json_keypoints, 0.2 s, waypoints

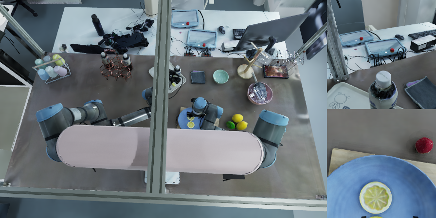R 367 -243 80, 0 0 -100, -1 -100 0, 68. L 677 -70 214, 75 -32 -57, -39 -92 0, 87. Camera -142 -28 1608, 35 2 -94, 3 -100 -1
{"right": {"points": [366.9, -243.0, 200.0, 367.0, -199.4, 80.0, 366.4, -286.9, 80.1]}, "left": {"points": [586.9, -31.3, 283.2, 656.6, -119.2, 214.6, 698.2, -20.1, 214.2]}}

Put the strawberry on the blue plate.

{"right": {"points": [460.8, -303.9, 200.6, 461.0, -259.8, 80.6, 460.5, -347.9, 80.6]}, "left": {"points": [586.9, -31.4, 283.4, 656.5, -119.3, 214.7, 698.3, -20.1, 214.2]}}
